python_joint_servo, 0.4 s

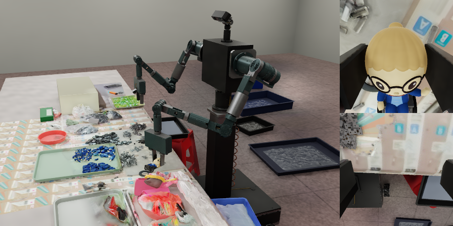R joints -71 72 101 -113 17 135 -4, 421 -426 154, -1 -1 -100, 0 -100 1, 80. L joints -120 -84 125 -85 -22 107 118, 530 312 62, -1 2 -100, -44 90 2, 46. Camera 993 1737 871, -32 -88 -34, -94 35 0
right.servo_j([-1.231, 1.264, 1.759, -1.969, 0.300, 2.348, -0.074])
right.gripper.move(0.080)
left.servo_j([-2.091, -1.468, 2.188, -1.477, -0.377, 1.861, 2.064])
left.gripper.move(0.046)

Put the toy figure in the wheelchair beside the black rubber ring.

left.servo_j([-2.136, -1.424, 2.148, -1.383, -0.408, 1.795, 2.392])
left.gripper.move(0.039)
